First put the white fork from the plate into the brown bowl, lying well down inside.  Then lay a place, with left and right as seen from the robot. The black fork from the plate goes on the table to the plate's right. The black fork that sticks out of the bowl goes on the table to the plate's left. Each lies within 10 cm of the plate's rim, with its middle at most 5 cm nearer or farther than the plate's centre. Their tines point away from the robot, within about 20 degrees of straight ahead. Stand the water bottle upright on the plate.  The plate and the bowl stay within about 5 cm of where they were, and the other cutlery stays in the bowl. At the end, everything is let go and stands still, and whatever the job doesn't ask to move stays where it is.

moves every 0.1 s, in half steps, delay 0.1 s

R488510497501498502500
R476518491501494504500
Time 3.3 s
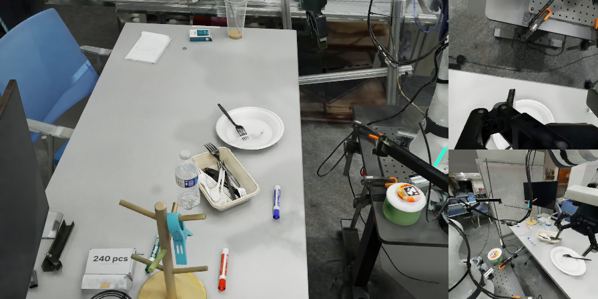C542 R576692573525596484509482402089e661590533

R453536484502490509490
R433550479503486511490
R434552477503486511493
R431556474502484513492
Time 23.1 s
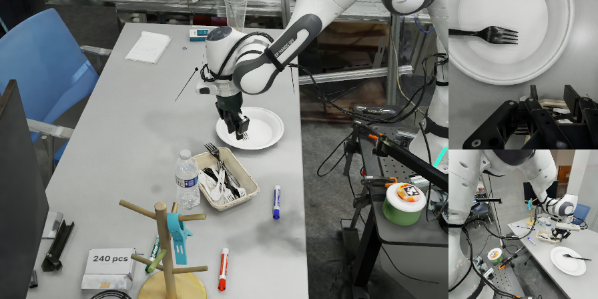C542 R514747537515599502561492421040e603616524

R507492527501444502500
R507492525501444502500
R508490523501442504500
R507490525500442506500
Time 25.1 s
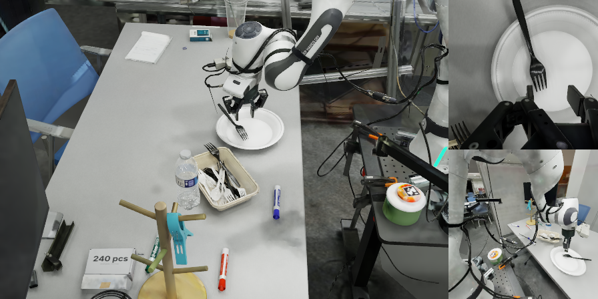C542 R521748559500598519596495526050e611610533

R498486501497472512500
R497486497497482510500
R496484493497488510500
R493484488498492508500
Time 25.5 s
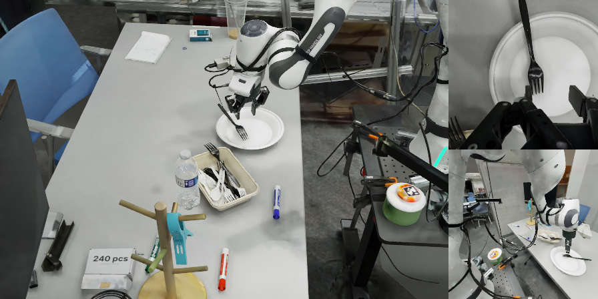C542 R521748561497598519593496536052e612609534

R491484487497494510500
R491486489498494508500
R494488492498496508500
R499490496
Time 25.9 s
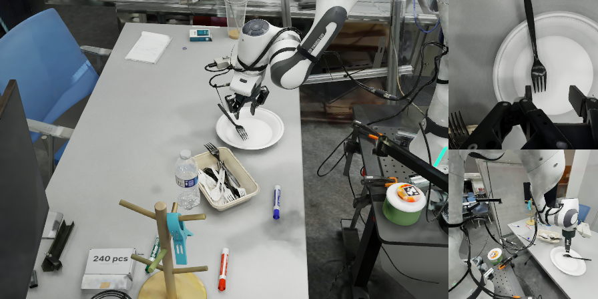C542 R520747560494598518592498538052e613608534

R501496498
hold
hold
hold
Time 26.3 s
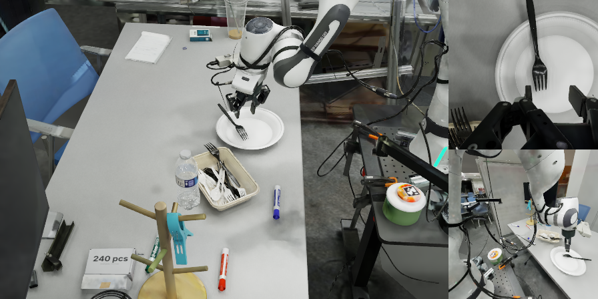C542 R521746559492598518592500539052e614607535

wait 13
R496500501
R496500501
hold
hold
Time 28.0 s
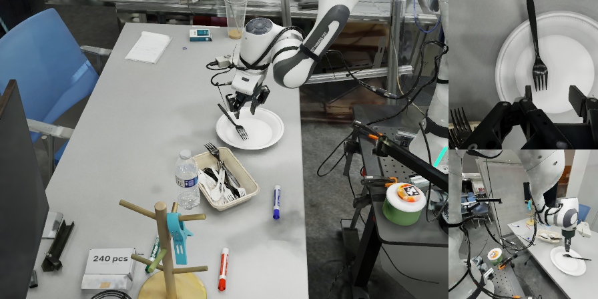C542 R520746559492598518592500539052e614607535

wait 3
R494514505500494500500
R490528507500490500500
R484552512500480500500
R482574518500474500500
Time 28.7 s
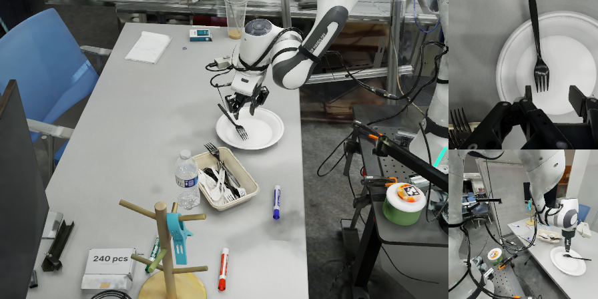C542 R520748559492598518591500541052e612609535

R483582522498476499500
R483584522498480499500
R484568518498486499500
R484552512500490500500
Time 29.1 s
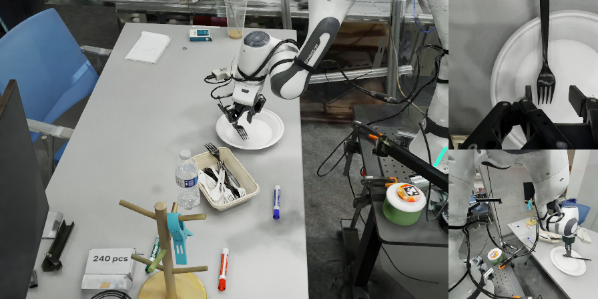C542 R519759562491598517587499549052e606614537

R486540506499492502500
R488530505
R494520505
R500510506
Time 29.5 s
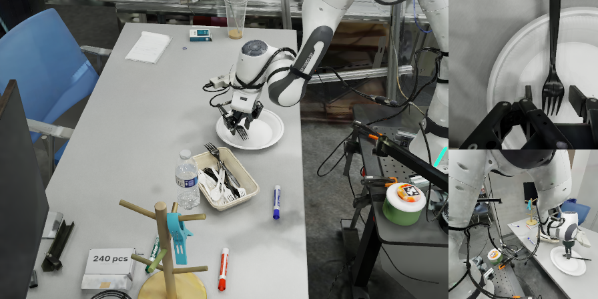C542 R517765562491598516586500552052e602619539

R502502507
R502498507
R502498507
R502498507
R502498507500498500460
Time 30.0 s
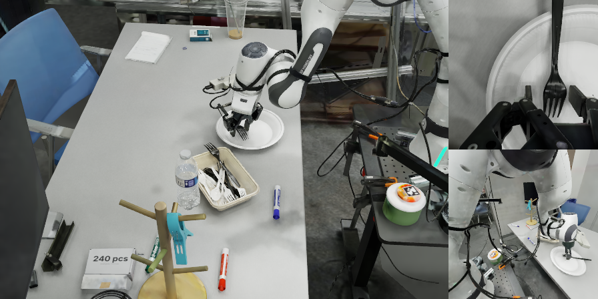C542 R517767562490598516585500552052e602620539

R502498507500498500460
R503498503500498500460
R502498501500500500461
R502498499500500500471
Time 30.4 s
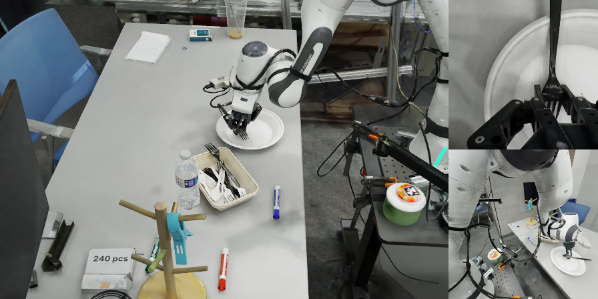C542 R517766563490598516585500553027e602620539

R503500497498500499476
R503490497498500499476
R503480497498500499476
R504462495
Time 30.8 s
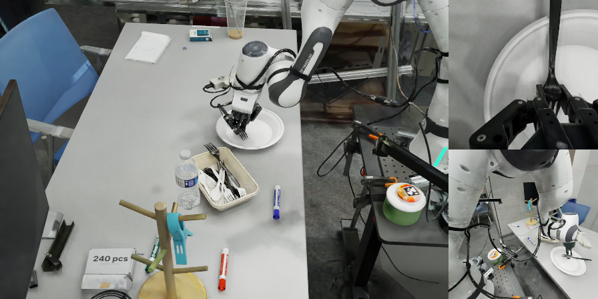C542 R517766564490598516585500553025e602620540

R506444495
R507426496
R514416496
R521422493
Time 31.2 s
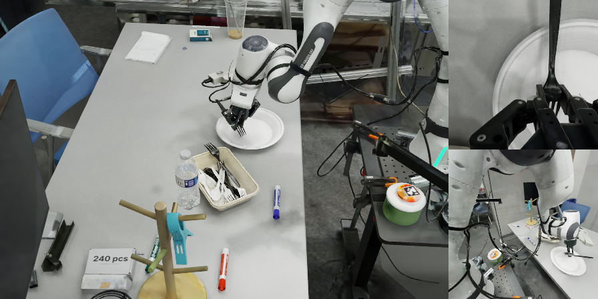C542 R515761564488598516584502553025e604617540

R523434492500502494490
R524456490498502493490
R524476490498504493490
R522488490498504493490
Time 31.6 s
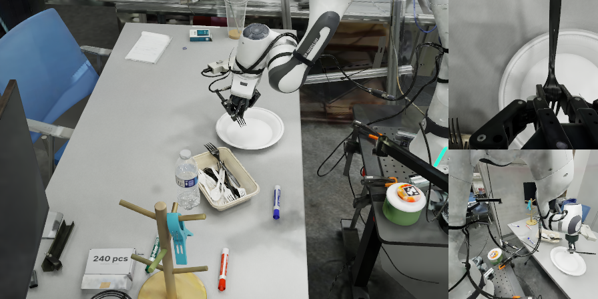C542 R515752564487598517584501554025e609613539

R521494492497504495490
R519494491497504495490
R517492490497504495490
R515490492497504495490
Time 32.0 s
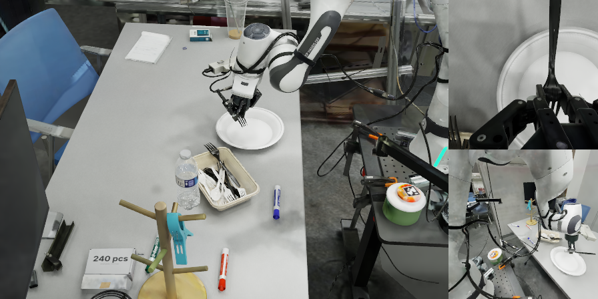C542 R516752564488598517584501554025e609612539

R509490492
R506492495
hold
hold
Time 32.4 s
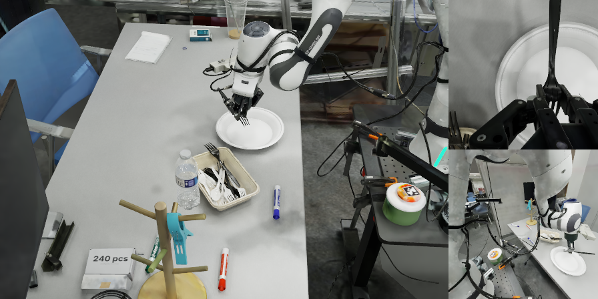C542 R518751563490598516585500552025e610611539

R499504502
R498504501
R498504501
R496504501
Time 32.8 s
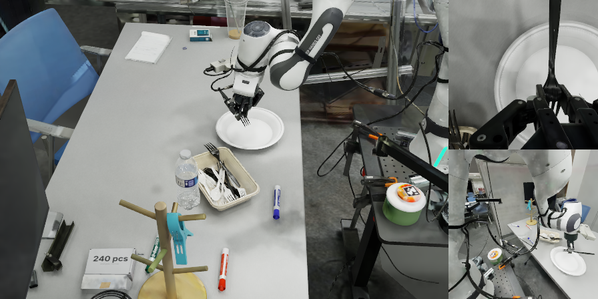C542 R518751563491598516585499552025e611611539

R496504501
R496504501
R496504501
R496504501
R496504501
R496504501
R496504501
R496502501
R496502501
R495500503
R495500503
R496500501
hold
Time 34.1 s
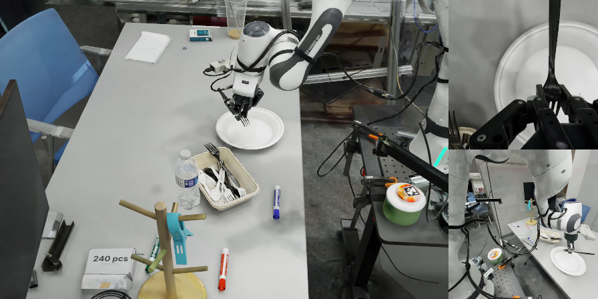C542 R518751563491598516585499552025e610611539

hold
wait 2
R497500510498514499490
R496500520498528499490
R496500530496544499490
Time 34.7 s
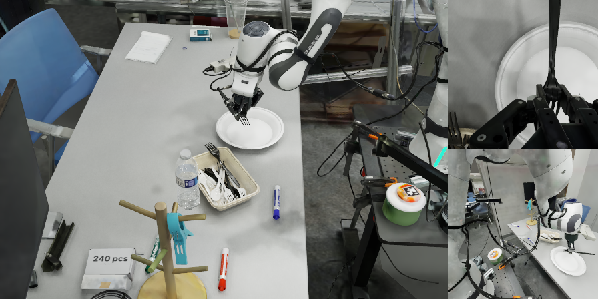C542 R517751563491598516586500551025e610611539

R495500538497552497490
R495500540497556497490
R495500540497558495490
R493500538497560495490
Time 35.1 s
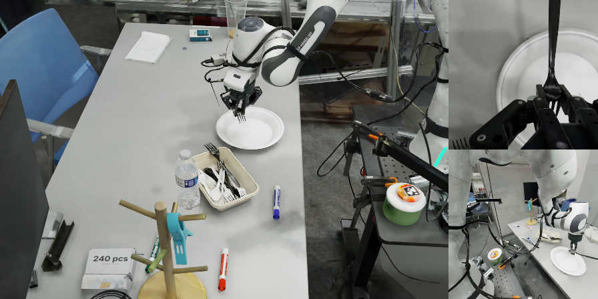C542 R516751568494599515595501530025e609613540

R493500538497560497490
R491500537497560497490
R494500536497560497490
R494498536497560497490
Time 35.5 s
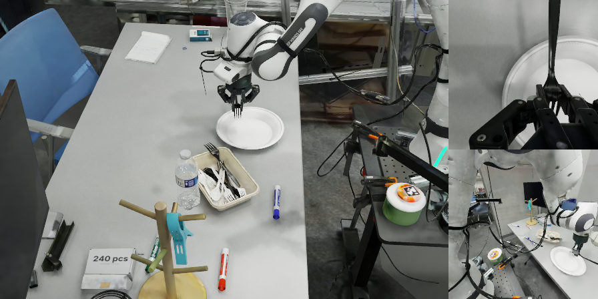C542 R515751574498599513600501502025e607615541

R494498536497560497490
R493498538497560497490
R493498538497560497490
R491498537497560497490
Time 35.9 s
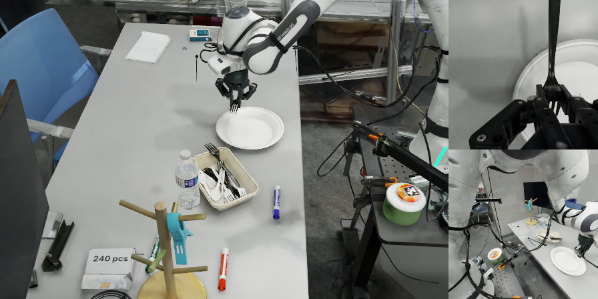C542 R514751579501600510597501475024e605617542

R491498537497560497490
R491498537498560499490
R493500540498560499490
R493500540498560499490
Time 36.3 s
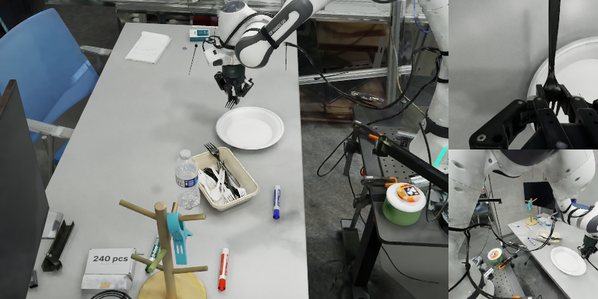C542 R513751584503600507586501449025e603620543

R495498538496560499490
R493498538496560499490
R493496540498560499490
R493496540498560499490
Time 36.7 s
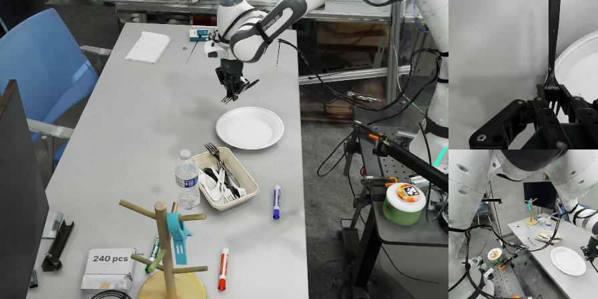C542 R512751590503600503569501427025e601622545

R493498540498560499490
R491500539498560499490
R491502539498560499490
R489504537498560499490
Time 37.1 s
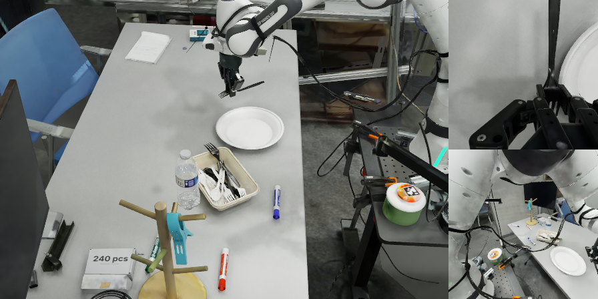C542 R510751595501600501546500411025e600625546

R491508533500560500490
R491512531500556500490
R492516529500552500490
R493536525500536500490
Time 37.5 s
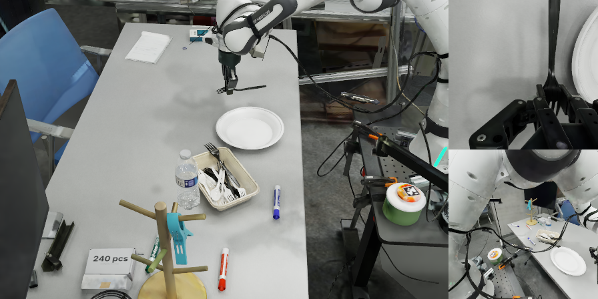C542 R509752600500600499521500402025e598628548

R494550521501522498490
R495554517502514499490
R492554514502510499490
R490546512504508501490
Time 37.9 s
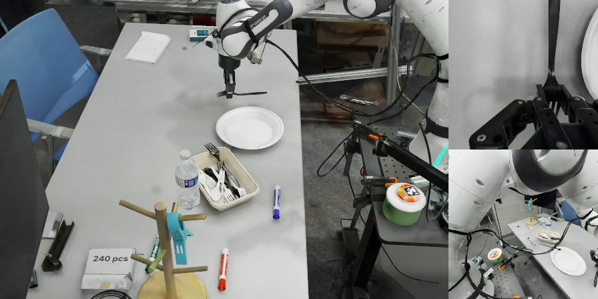C542 R509759602500600498511498401025e596632549

R489536509504506501490
R490526507504506501490
R490518505504506501490
R491516504502506501490
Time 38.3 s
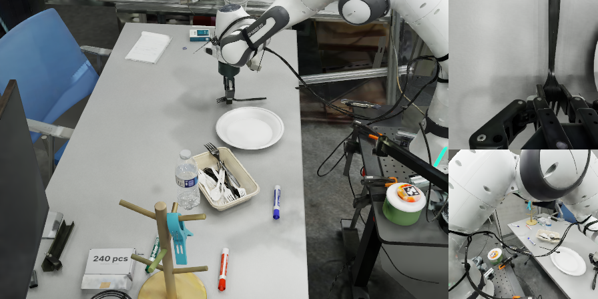C542 R509765602501600499510499401025e594636550

R491516504501506502490
R491514504501506502490
R495510503501506502490
R499504502
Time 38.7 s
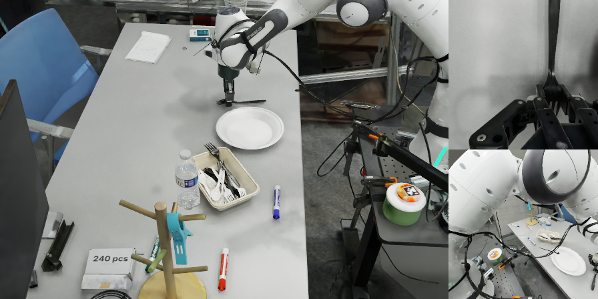C542 R509768602501600499510499401025e593638550

hold
hold
hold
hold
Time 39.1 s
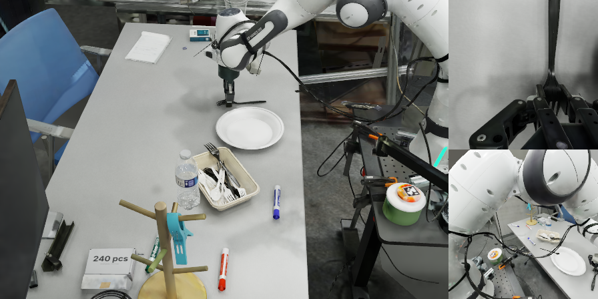C542 R509768602501600499510499400025e593638550

R500498500502504501522
R502498499502502501522
R502498499502502501522
R505498497502500499514
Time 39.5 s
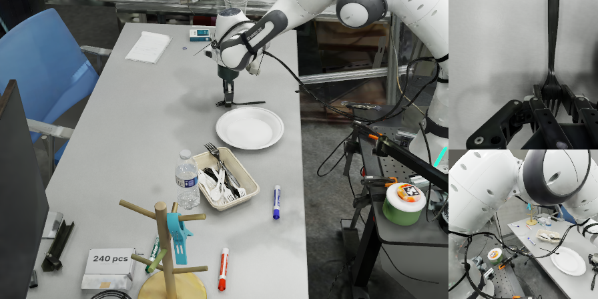C542 R508768603500600499508499400036e593638550

R505498497501500498505
R504496499
R504496499
R504496499
R504496499
R504496499
R504496499
R504496499
R504496499
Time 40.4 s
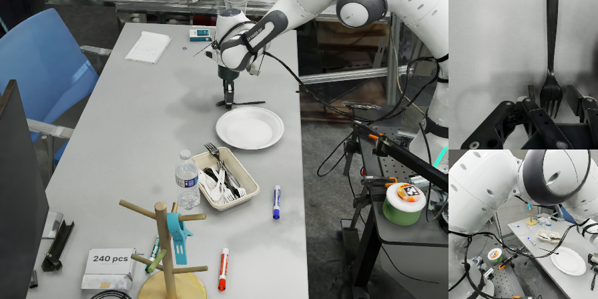C542 R508768602500600499508500400046e593638550

hold
hold
hold
hold
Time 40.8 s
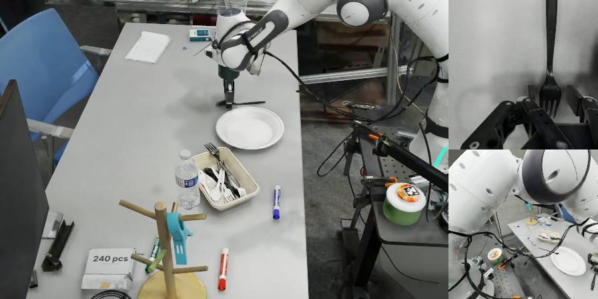C542 R509768602500600500508500400046e594637550

hold
R500484500
R500466500
R501428498
R502396494
R503390470499508502500
R503396445499518504500
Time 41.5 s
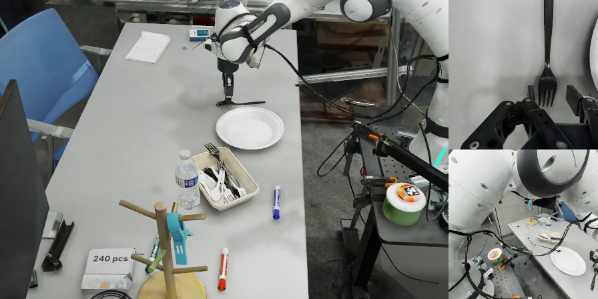C542 R508759602500600500508500400046e596633549

R507432419500526506500
R507464402500532506500
R507488404500532508500
R501500409501534511495
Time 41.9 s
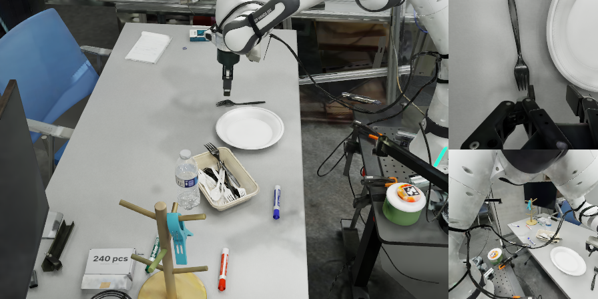C542 R507748591498600500495500400046e600623542

R498504412502534513495
R497500416502534515500
R495498411502536515500
R493494410502538515500
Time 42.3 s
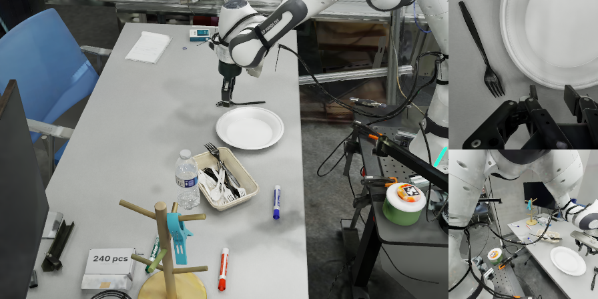C542 R507748577495600502480501402041e602619535

R492494412502536515500
R490494412502536515500
R490494412502538515500
R491494414504536516500
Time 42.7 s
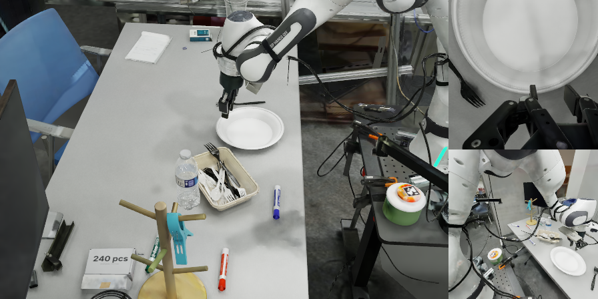C542 R507748562491599505463502407041e604616526

R490494414504536516495
R490494414504536514495
R488494418504536514500
R487492417506536514500
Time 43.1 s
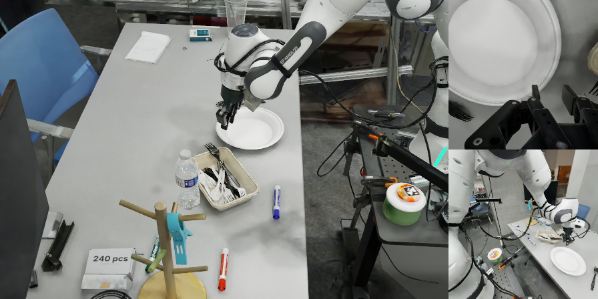C542 R507748547488599509447501415036e606615517

R485492416506536514500
R484494420509534513500
R481496428509530511500
R479498442509526511500
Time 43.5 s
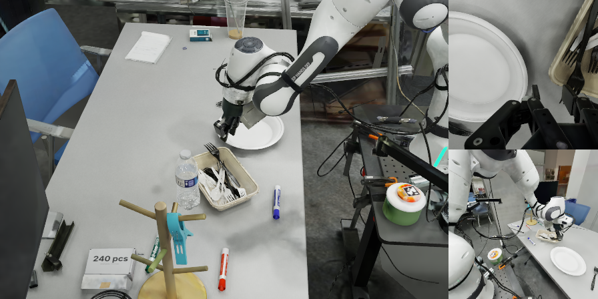C542 R507747532486598514433500426036e609614507

R477502456510522509500
R477504471508518507500
R477506479508516507500
R477504487507512504500
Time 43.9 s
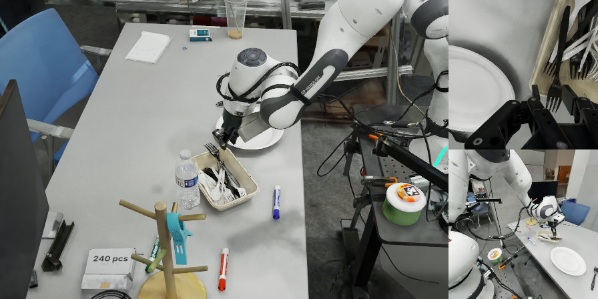C542 R507747523484597518425500434036e611615500

R476504491507508504495
R476502491505506504495
R476502491506506502500
R474500488506506502500
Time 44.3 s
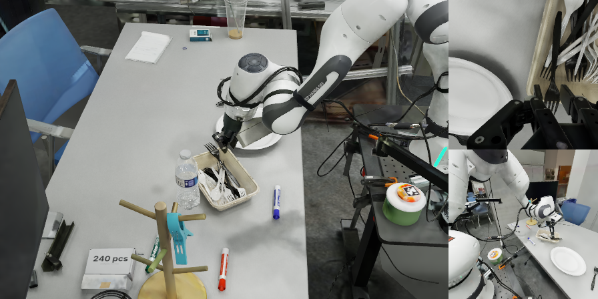C542 R507747520484597519422499438031e612616497

R473500486506506502500
R474502488506506502500
R474502495506502502500
R475502501506500502500
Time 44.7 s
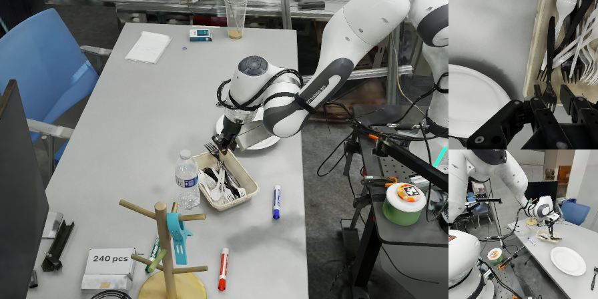C542 R507747518484597520420499441031e612616495

R474502505
R474502505
R474500505
R478502504
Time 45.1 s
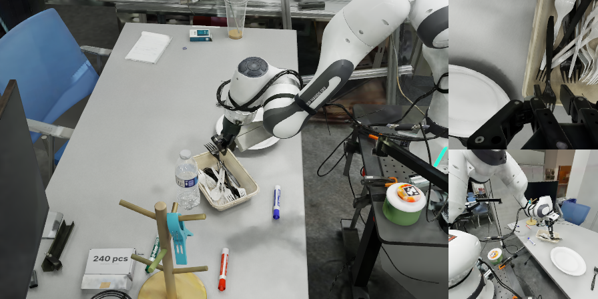C542 R506747518484596521419499441031e612617494

R485504502
R492504500
hold
hold
